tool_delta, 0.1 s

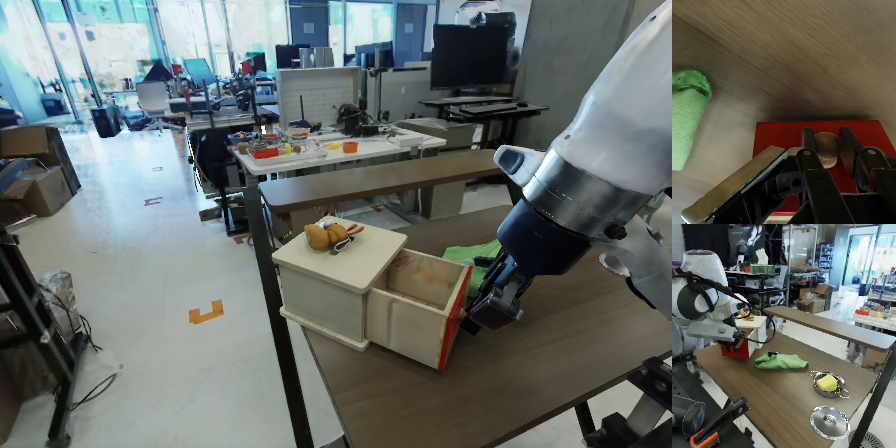R 165 294 314, -28 94 18, -52 0 -85, 24. Camera 353, -1 45 89, 100 3 0

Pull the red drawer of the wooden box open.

R498499500500499501480
